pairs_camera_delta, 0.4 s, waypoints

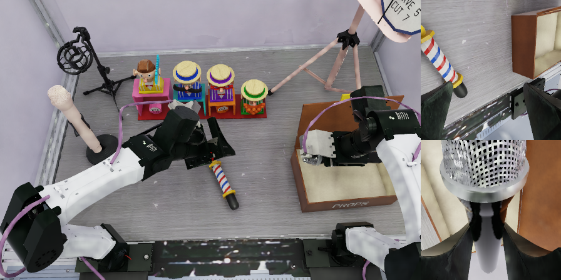R 334 41 849, -19 28 94, -4 -96 27, 32. L 23 39 879, 61 -9 79, 74 -30 -60, 79. Camera 957, -4 -49 -87

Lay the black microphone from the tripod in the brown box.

R: position x=+40 y=+25 z=+41 rotation rx=-0.9 ry=+8.5 rz=-4.6 grip=-32 | L: position x=+10 y=+20 z=+50 rotation rx=-12.7 ry=-0.3 rz=-6.2 grip=+1
